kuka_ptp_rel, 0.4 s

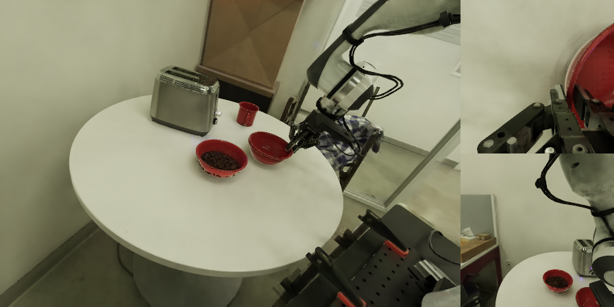R joints -31 44 2 -112 42 153 -32, 529 -258 55, 20 28 -94, 54 77 34, 15. Camera 174 413 455, 57 -60 -56, -59 -78 23

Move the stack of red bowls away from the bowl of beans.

PTP_REL {A1 0.75, A2 -2.53, A3 -0.92, A4 -1.17, A5 -0.65, A6 -1.42, A7 1.08}
GRIP(0.4)
